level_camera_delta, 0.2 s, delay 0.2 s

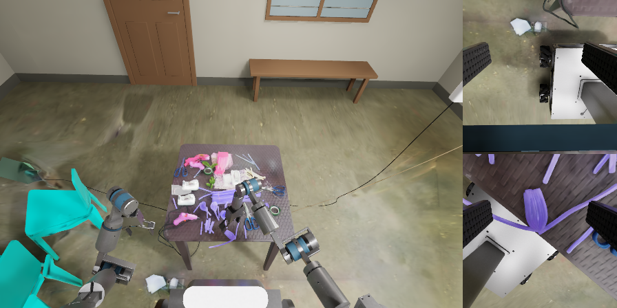R 23 1227 555, -10 99 -2, 76 9 65, 93. L -393 1109 463, 2 100 0, 100 -2 1, 93. Camera 1290, 2 75 66, 100 -2 0

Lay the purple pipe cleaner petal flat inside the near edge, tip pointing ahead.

R488519489502492489500 L500500500500500500500
